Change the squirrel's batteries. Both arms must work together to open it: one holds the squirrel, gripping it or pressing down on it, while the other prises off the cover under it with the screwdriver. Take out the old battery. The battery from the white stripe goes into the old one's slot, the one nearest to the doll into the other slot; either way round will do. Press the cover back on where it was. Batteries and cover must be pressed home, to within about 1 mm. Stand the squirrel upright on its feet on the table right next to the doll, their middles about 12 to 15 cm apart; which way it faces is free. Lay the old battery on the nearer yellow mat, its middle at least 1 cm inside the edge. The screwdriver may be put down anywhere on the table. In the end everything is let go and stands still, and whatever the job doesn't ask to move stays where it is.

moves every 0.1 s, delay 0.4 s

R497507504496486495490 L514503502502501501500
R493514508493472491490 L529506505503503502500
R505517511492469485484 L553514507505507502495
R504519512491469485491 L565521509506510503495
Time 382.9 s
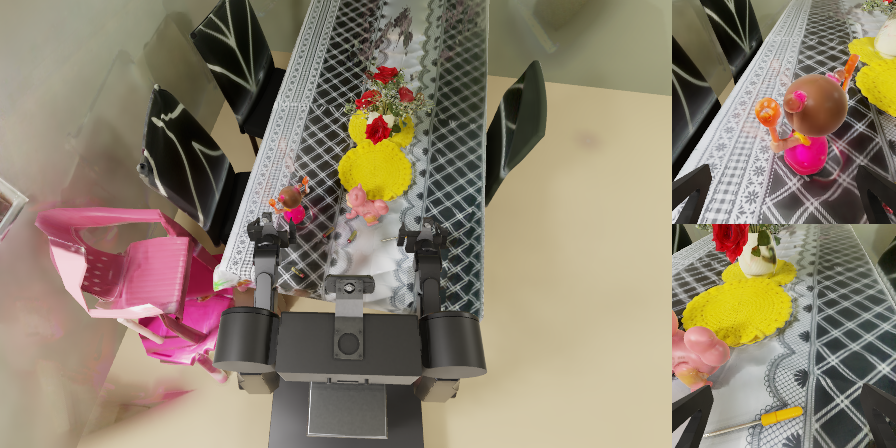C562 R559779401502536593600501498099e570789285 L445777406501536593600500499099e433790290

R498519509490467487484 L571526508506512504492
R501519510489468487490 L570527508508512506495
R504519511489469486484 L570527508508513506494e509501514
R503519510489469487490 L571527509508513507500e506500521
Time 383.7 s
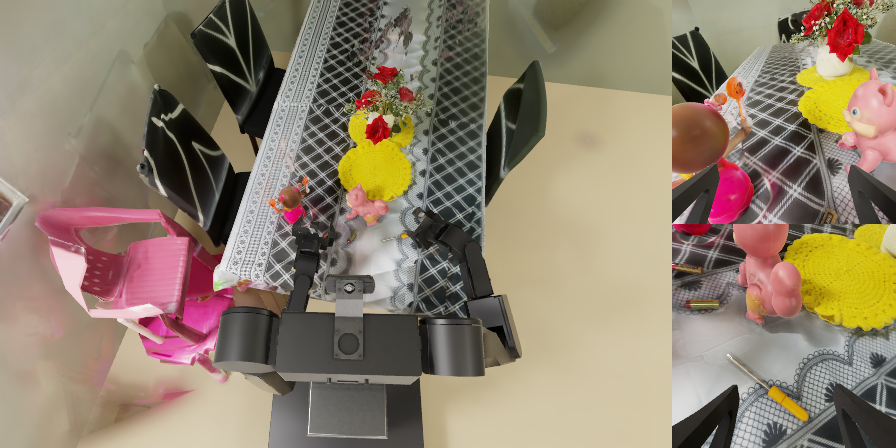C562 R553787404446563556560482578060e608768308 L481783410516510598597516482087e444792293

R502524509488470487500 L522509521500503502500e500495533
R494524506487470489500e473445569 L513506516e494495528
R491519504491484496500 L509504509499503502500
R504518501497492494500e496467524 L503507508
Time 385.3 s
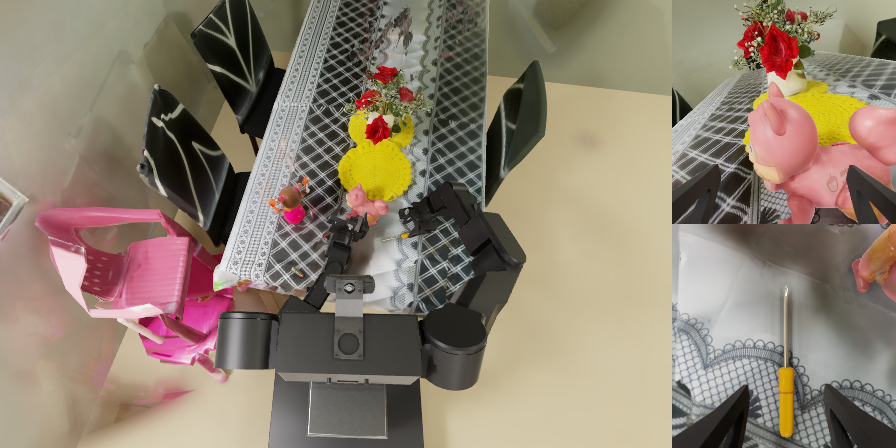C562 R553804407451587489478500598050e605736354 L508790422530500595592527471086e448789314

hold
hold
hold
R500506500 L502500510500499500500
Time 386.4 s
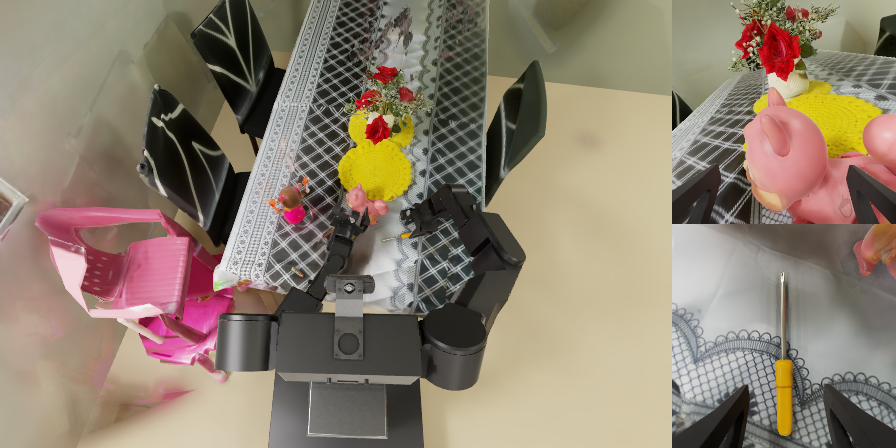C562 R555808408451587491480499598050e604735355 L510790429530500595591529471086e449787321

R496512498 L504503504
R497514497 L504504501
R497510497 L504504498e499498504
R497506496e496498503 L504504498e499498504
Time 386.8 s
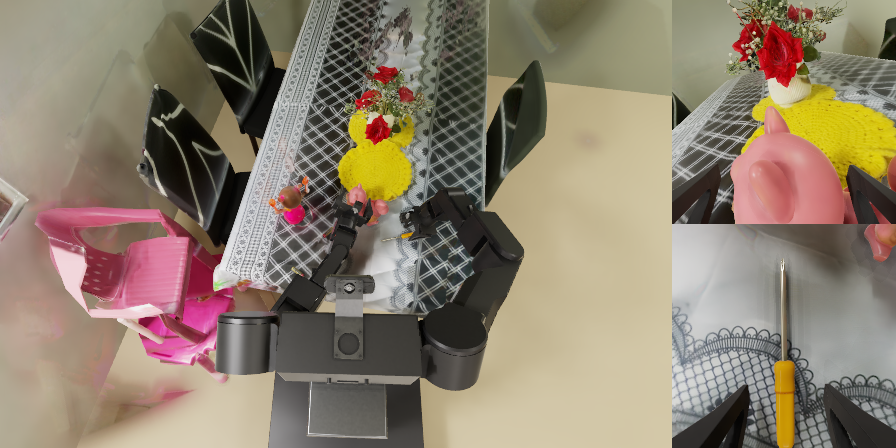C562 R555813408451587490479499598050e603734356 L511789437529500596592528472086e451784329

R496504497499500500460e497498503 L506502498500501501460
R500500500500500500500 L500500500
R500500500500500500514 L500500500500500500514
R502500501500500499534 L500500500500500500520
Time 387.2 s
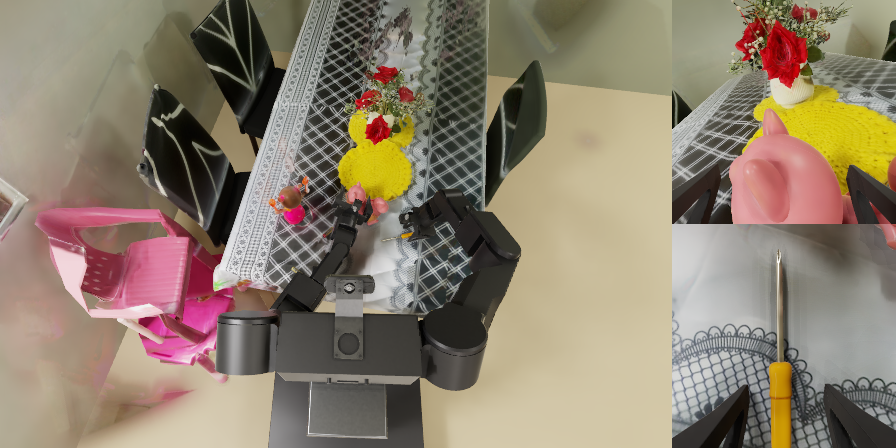C562 R555815409451587491479499598050e601734357 L512789438528500596592527473086e451783331

R501501499500500500526 L500501499500500500517
R500501499500500500507
hold
hold
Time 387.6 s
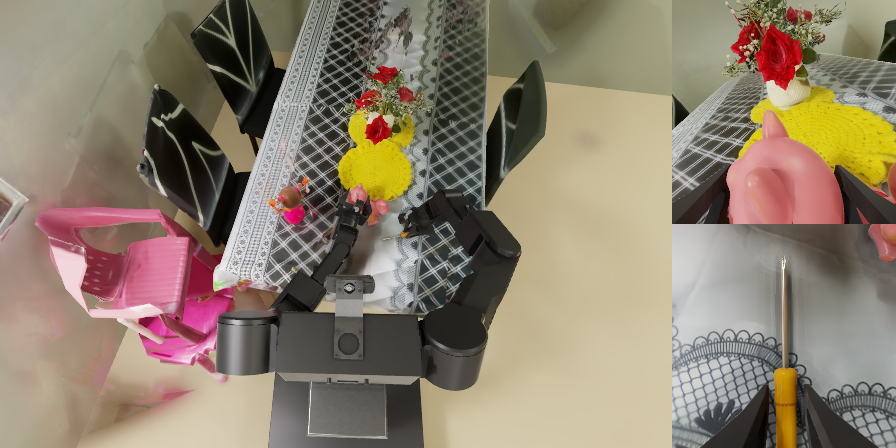C562 R554815409451586491480499598033e601733358 L513789437529500596592528472075e451783332

R500502498500500500460 L500501499500499499460
R500502499500500500460 L500502499499499498460
R500501499500499500465 L501502499499500499460
R500501499500499500485 L501502499499500499460
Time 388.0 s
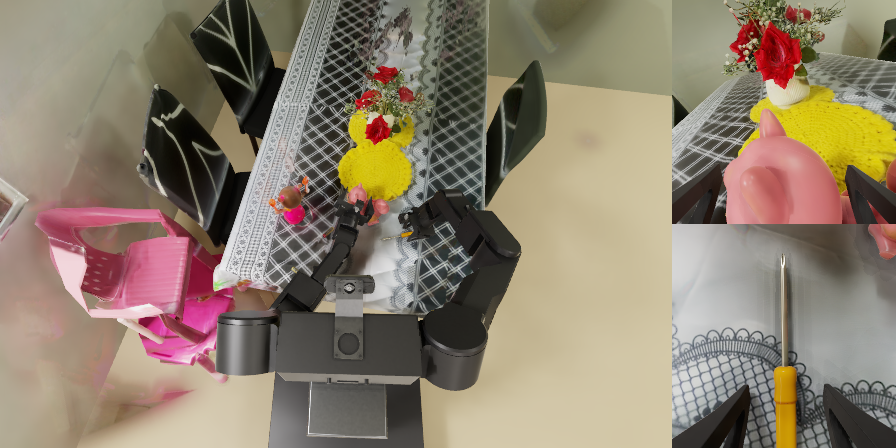C562 R554815409451587491480499598049e601733358 L513789437529500596592528472084e451783332

R500502499500500499488 L501502499499500499460
R500502499500500499488 L501502499499500499460
R499500499500500500488 L501502499
L501502499
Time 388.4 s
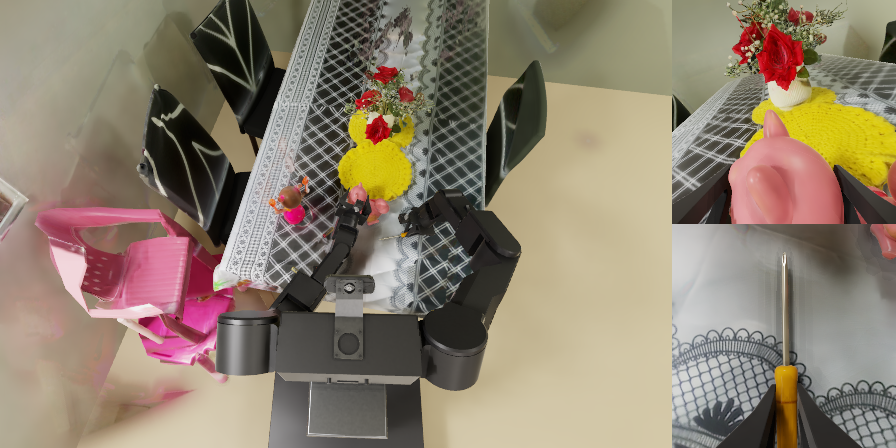C562 R554815409451587491480499598013e601733358 L513789437529499596592528473066e451783332

L501502499
hold
hold
L501502499
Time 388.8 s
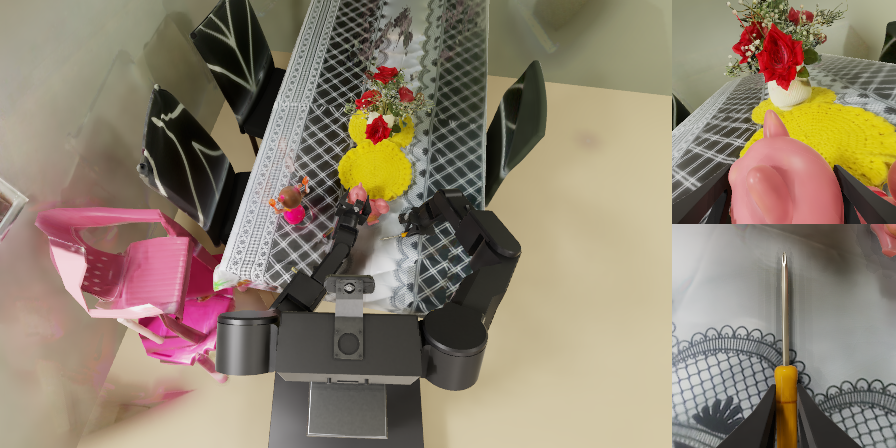C562 R555815409452587491480499598013e601733358 L512789438529499596592527473066e451783332

hold
hold
hold
hold
hold
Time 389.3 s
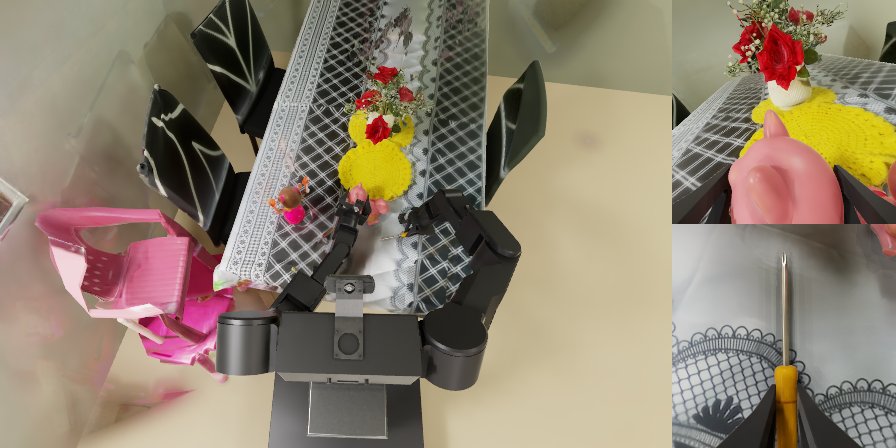C562 R555815409452587491480499598013e601733358 L513789437529499596592527473066e451783332

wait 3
L500493499
L500485499
L499473500
L498462500503500500490
L498455500511502516490e476491517
L498452499518505533490e463484526
L499460497520506541490
Re498494504 L501465495521506540490
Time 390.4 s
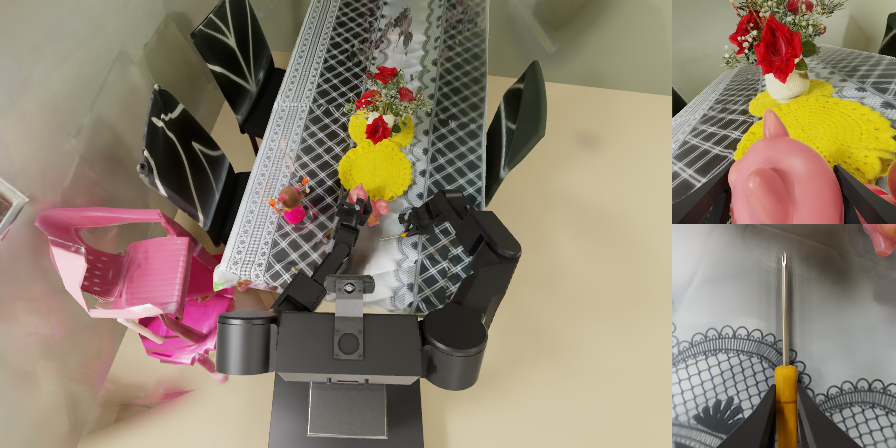C562 R555815409451587491480499598013e601733358 L513789437528506596593525471066e450783332

Re498494504 L510473491520508539490
R505501501 L510476492520507540490
R503488503 L508476495520506539490
R502475502 L509475496521506539490
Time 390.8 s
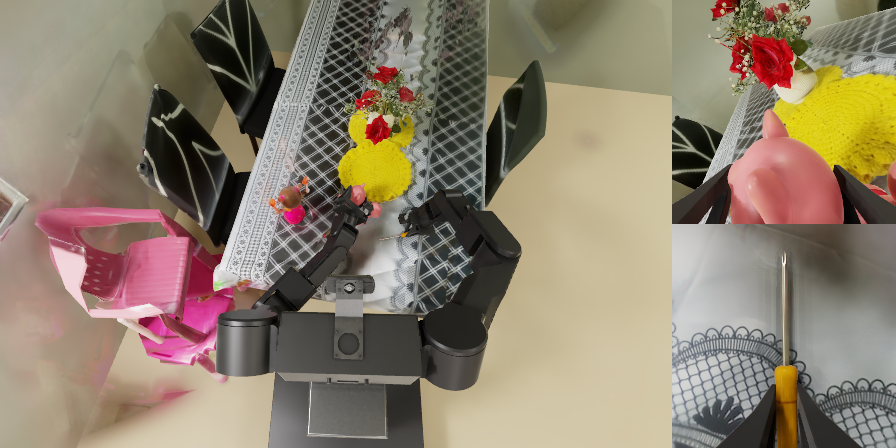C562 R554815409450586491481499598013e601733358 L512783434529505595568569475066e440779337

R506457509502510500490 L511476496522507539490
R509444519504519500490 L513478496521507538490
R511437520506528500490 L511479496521506538490
R512441513505534498490 L512479495522506538490
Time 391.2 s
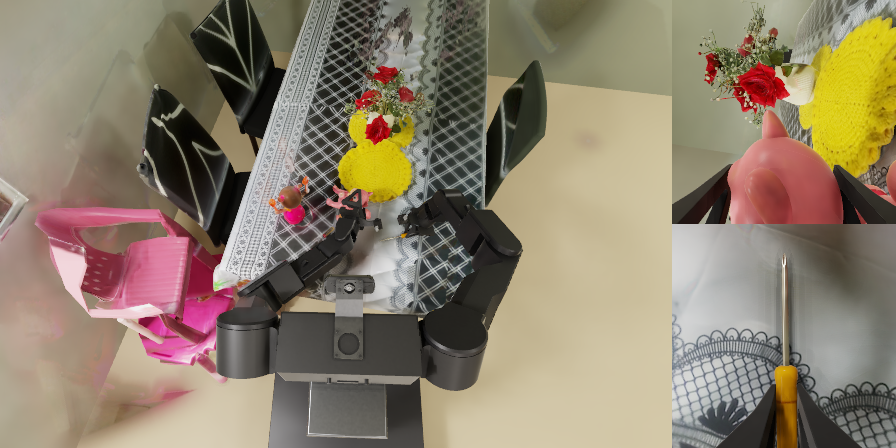C562 R555814407453588489479501598013e602732357 L514784430534504594513599491066e432772346

R507440496504532496490 L513479494522506538490
R494434486504530498490 L514481494522507538490
R479429477504516500490 L515481493522507537490
R475427473503505502490 L514483494522506538490
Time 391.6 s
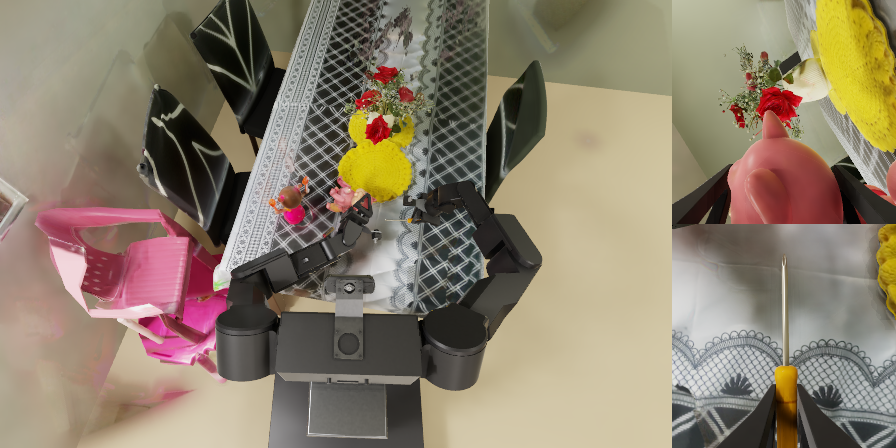C562 R559795413457590508514498599013e613730349 L517785429538501592455587518066e430763355

R479429477503501502490 L517486492523506538490
R483426481504499502490 L524486490523507537490
R481443486504498502490 L528489488522506535490
R477460490503498502490 L525492490522505535490
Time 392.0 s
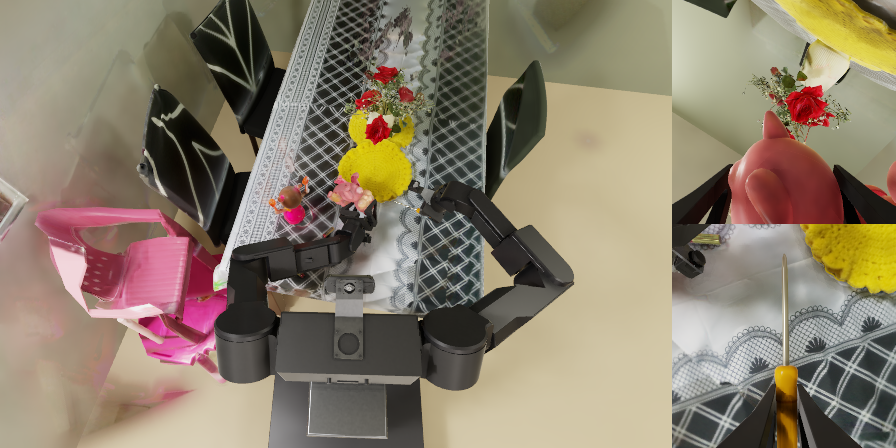C562 R561774408470592523550495586013e625724337 L519785427542499591417539539066e433753364

R480485496e496483511 L515493496513504521490
R481498503501498502490e495485512 L507490502506503507490
R489507502 L498489506
R490508502 L498489506e494497501
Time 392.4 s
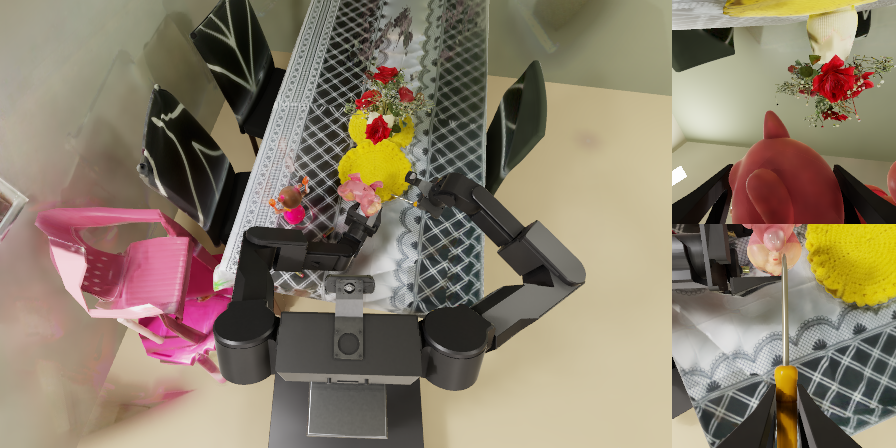C562 R555753401470592526552492585013e627718336 L525785423547495588414478545066e443744372

R493504503 L498489506e493497501
R496503501e498494504 L497491505
R499502502e500493502 L496494504
R501499502 L498494503
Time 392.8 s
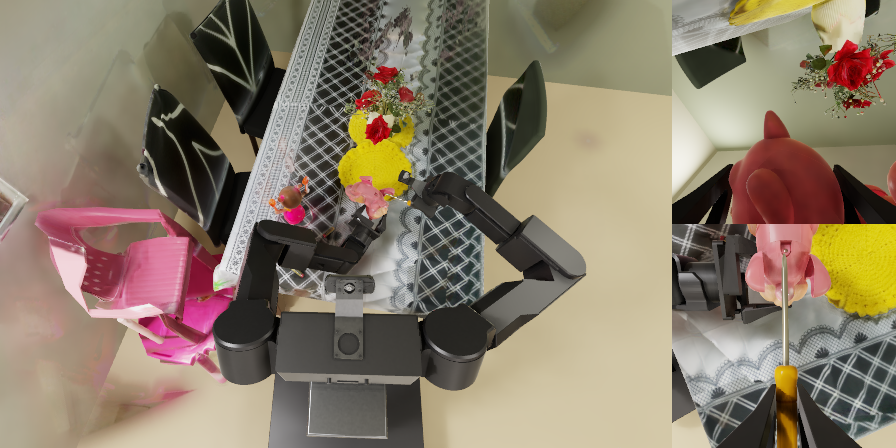C562 R550751401469591528550491586013e626714339 L528785421551495586418465546066e449741374

R501494504 L501494502
R501495504 L501496501
R501498503 L501497500
R502500502 L501498499
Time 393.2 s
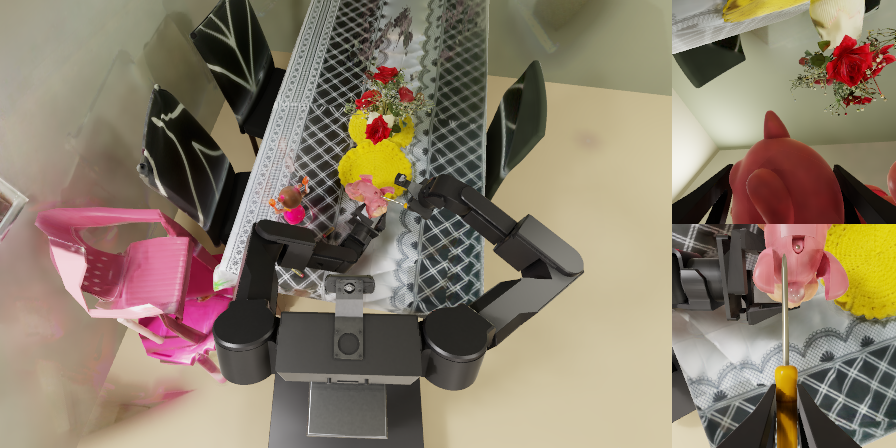C562 R548754401469591526549492587013e625714340 L527784422551494586419464545066e448741374

hold
L502499498
L501500498
hold
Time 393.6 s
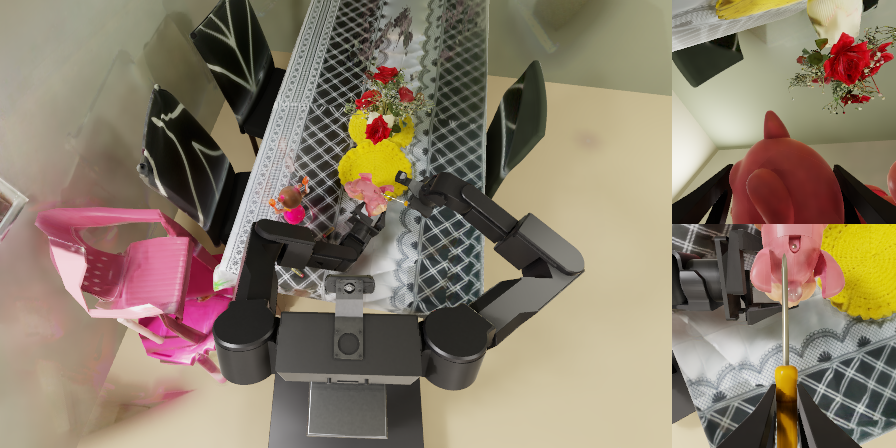C562 R548753402469591527550492586013e625713340 L527783423550494586418464545066e448740374

hold
hold
R499502502
R498505505
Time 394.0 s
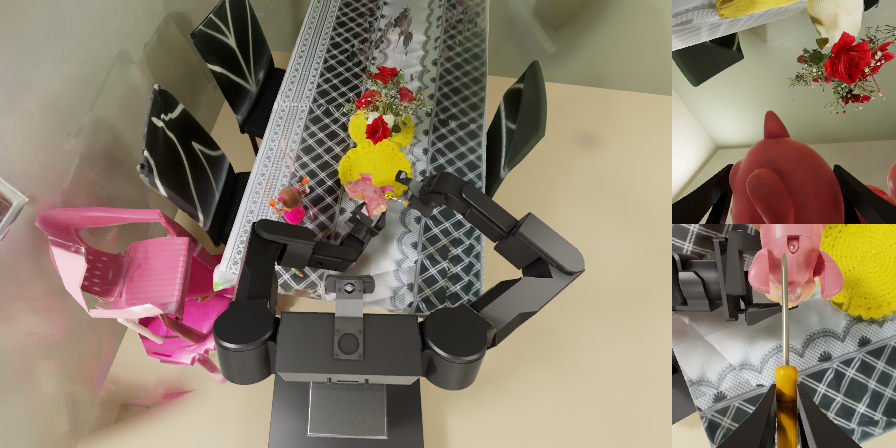C562 R548753402469591527550492586013e625713340 L527783423550494586418464545066e448740374

R496507506501500500490
R494508506502499499490
R492509504e495496508
R492509505e495495508
R495508505501499499490
R493508506
R494507502
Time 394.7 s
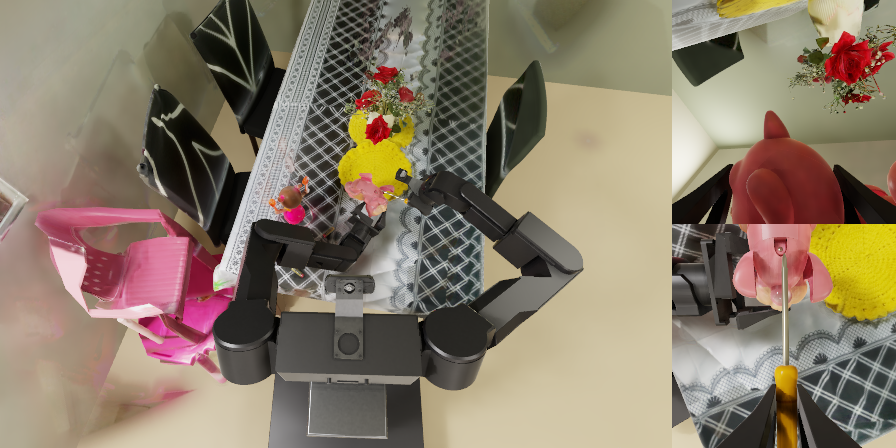C562 R548754404469591528551491586013e625713341 L527783423550494586418464545066e448740374

R495505500
R496504499
R497504499
R497504499
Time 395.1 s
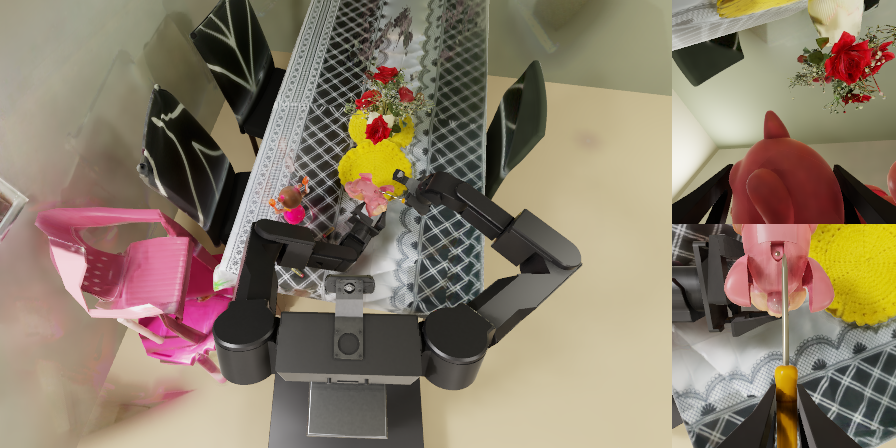C562 R547756406469590529551490586013e623712343 L527783423550494586418464545066e448740374

R497504498
R498503499
hold
hold
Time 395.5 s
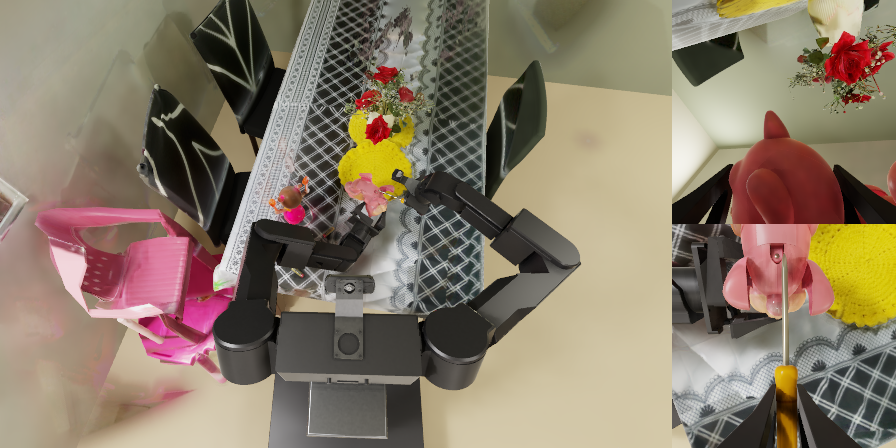C562 R547757407469590529551490586013e623713343 L527783423550494586418464545066e448740374

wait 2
R499503500
R498505500501500499490
R498504499
R498502498
R498500498
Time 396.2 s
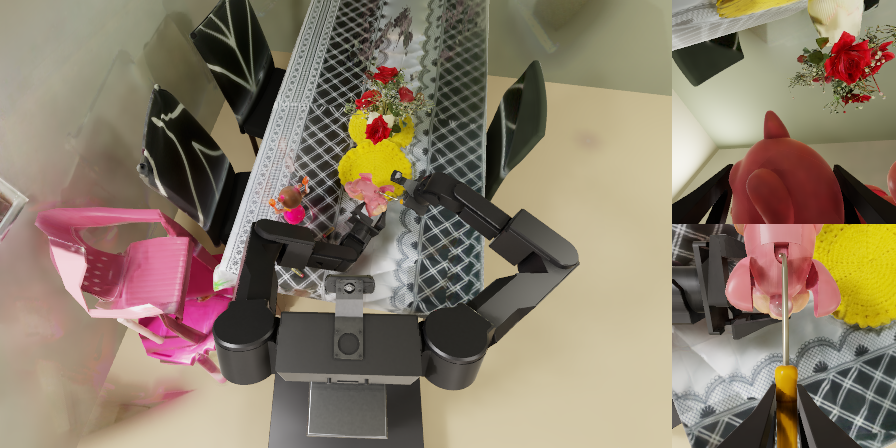C562 R546758406469590529550490586013e623713344 L527783423550494586418464545066e448740374

R498500498
R498500498
R498500498
R499500498
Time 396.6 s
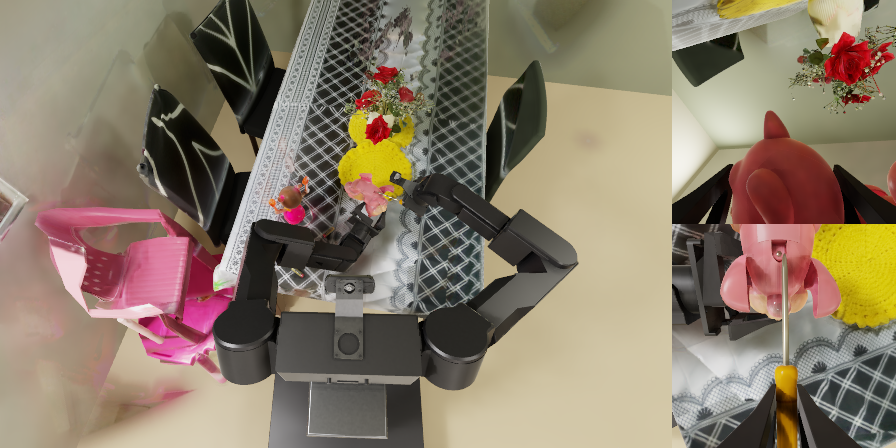C562 R546759407470591530550488586013e622714344 L527783423550494586418464545066e448740374

R499500498
R499500498
R499500498
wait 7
R500503501
R499505501
R499507501
R499509501
R499508502
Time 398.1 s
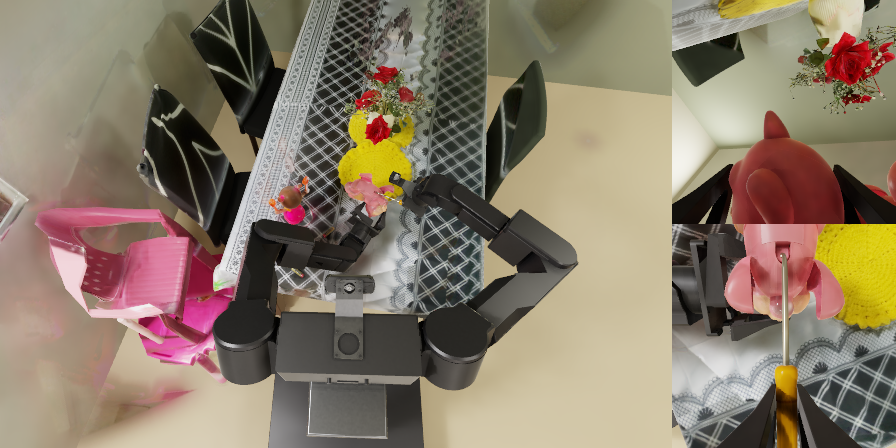C562 R545759406470590530550489586013e622714344 L527783423551494586419464545066e448740374

R499507502
R497506502 L500498501
R497506503 L500498501
R497505504 L500498501
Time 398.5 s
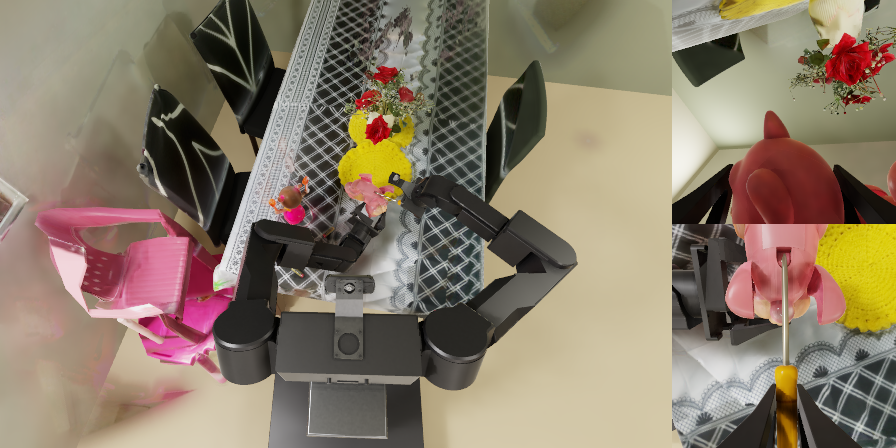C562 R545760407468590531550488586013e622714344 L527783422551494586419464545066e448740374

R498505505 L500498501
R498505506 L500498501
R498504507 L501498501
R499504506 L502498501
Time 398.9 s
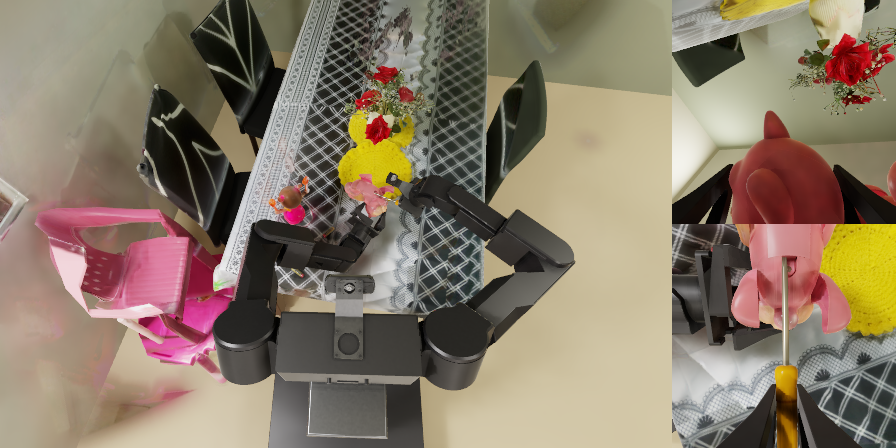C562 R543760407468590530549488586013e621715345 L527783422551494586419464545066e448741374

R500503505 L503497500
R501503505 L503497500
R501503505 L503497500
R501503505 L503497500
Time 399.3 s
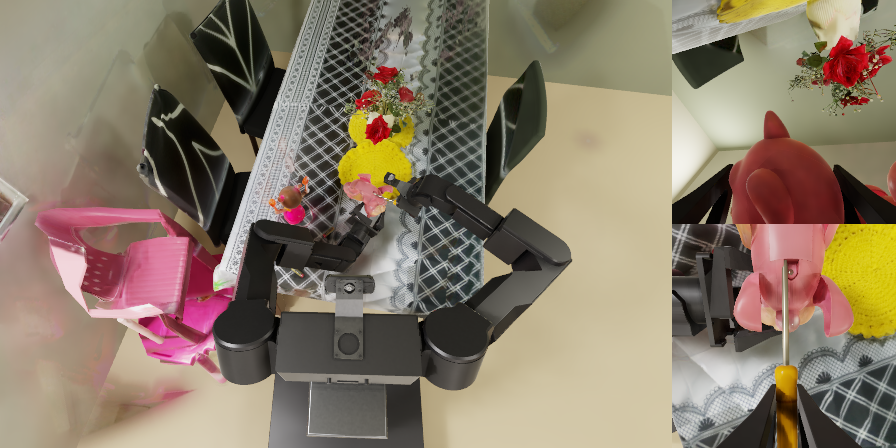C562 R541760407468590530549489586013e620715346 L526784423550494586418464545066e447741374

R501503505 L503498500
R501504504 L503498499
R501504504 L503499499
R501504504e498496504 L503499499
R505503502 L503499499
R511503499 L503499499
R514503497 L502499499
R516502496
R515500496 L497502501
R514498496 L494503502
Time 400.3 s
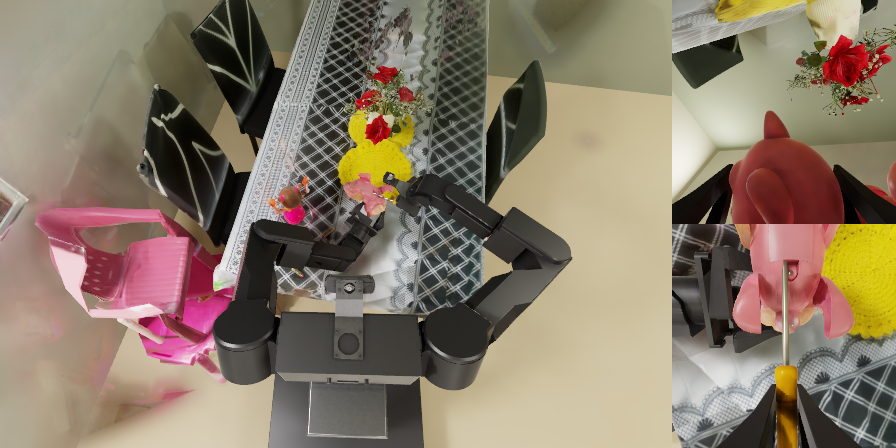C562 R541760408468590531549488586013e620714347 L527783423550494586418464545066e447740374

R512493496 L492503503
R510488497 L491503504
R509490499 L491504505
R506493503 L493505504
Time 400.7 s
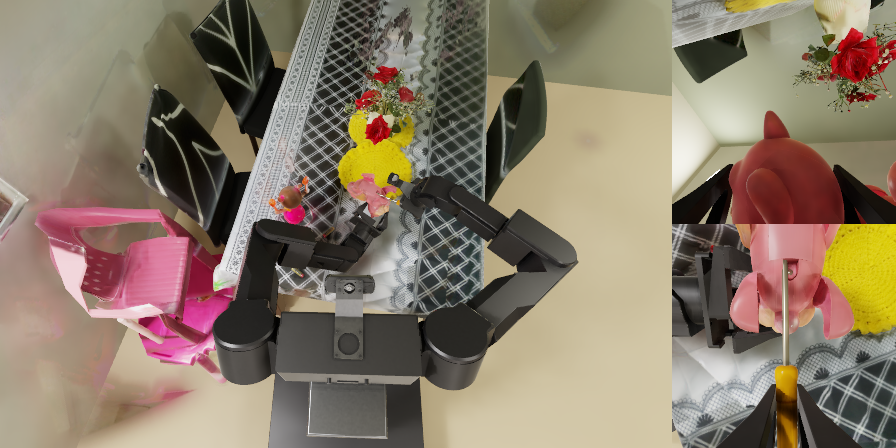C562 R544759406468590531549488586013e622713344 L530782422552493585419465547066e449740374

R503494503 L496504503
R503494503 L498503501
R503494503 L498503500
R503494503 L499503500
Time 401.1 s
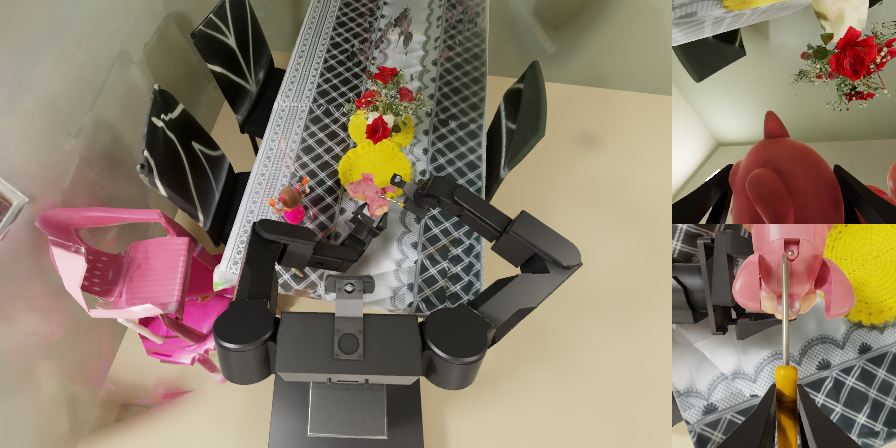C562 R546758404470591529550489586013e623712343 L529782422551493585419464546066e448740374

R503495503 L499502500
R502496503
R501496502
R501498502
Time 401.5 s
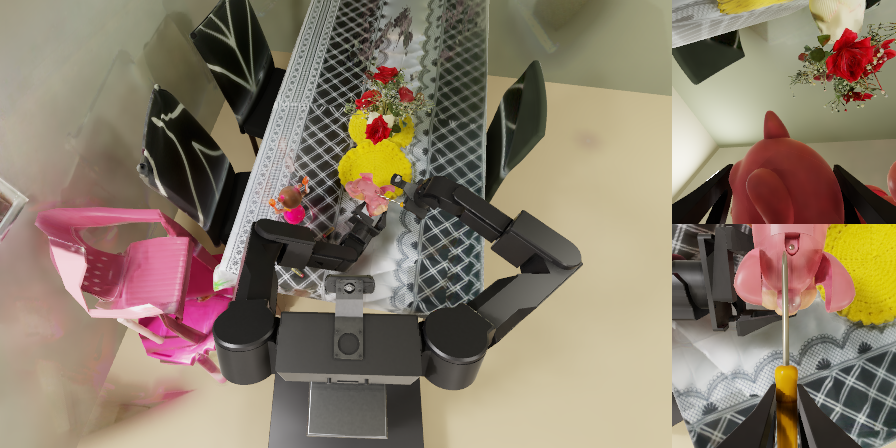C562 R546758404470591529550489586013e624712343 L528782423551493586419464545066e448740374

R501499501
R501499501
hold
hold
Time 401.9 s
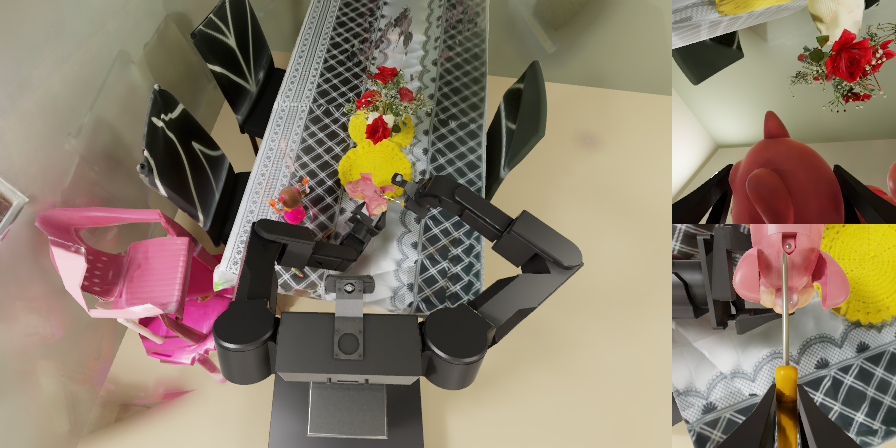C562 R547758404470591529550489586013e624712343 L528782423551493586419464545066e448740374

hold
R497502503
R494505506
R495505505
R496505504
R499505503
R499504503
R499504502
R498504502
R499504501
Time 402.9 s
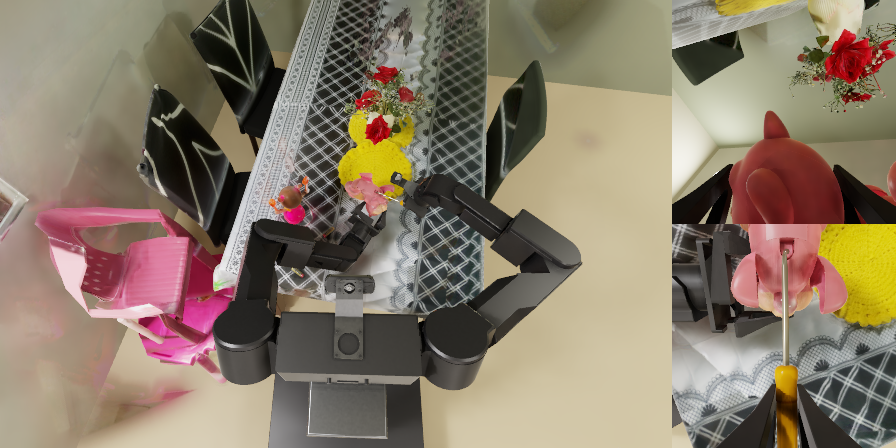C562 R546758405469591529550489586013e623712343 L528782423551493586419464545066e448740374

R499503500
R500502500
hold
hold
R499504500
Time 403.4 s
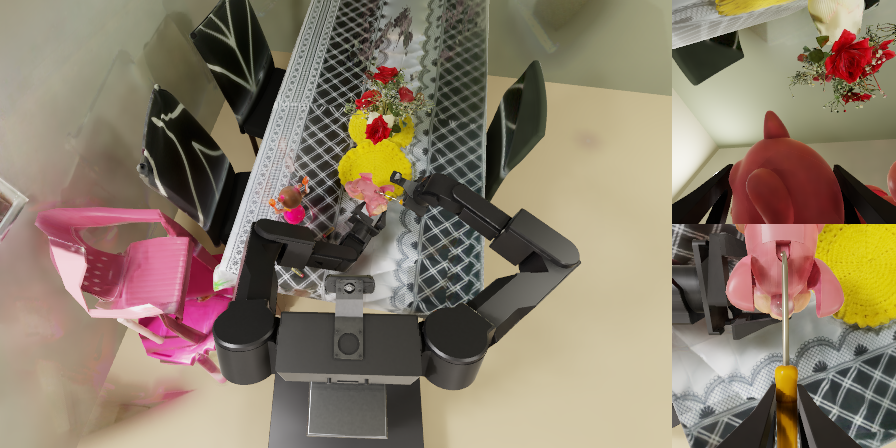C562 R546758406470590530550489586013e623712344 L528782423551493586419464545066e448740374

R498506501
R497509500
R497511499
R498509499
R498506499
R497505500
